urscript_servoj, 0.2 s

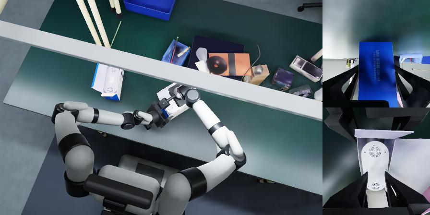R joints -49 36 -59 -97 -34 -1 -80, 464 -73 121, 1 -1 -100, 65 76 0, 42. L joints -49 36 -95 -97 -119 7 -27, 411 -29 62, 64 -51 -57, 63 78 0, 80. Camera 41 -98 1319, 29 8 -95, 28 -96 1
servoj([-0.8483, 0.6211, -1.0263, -1.6855, -0.5942, -0.0205, -1.3991]) # right
rq_move(136) # right
servoj([-0.8575, 0.6309, -1.6546, -1.7006, -2.0756, 0.1145, -0.4709]) # left
rq_move(29) # left

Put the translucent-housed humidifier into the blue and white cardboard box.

servoj([-0.8509, 0.6198, -1.0102, -1.6600, -0.5907, -0.0472, -1.4004]) # right
rq_move(255) # right
rq_move(36) # left
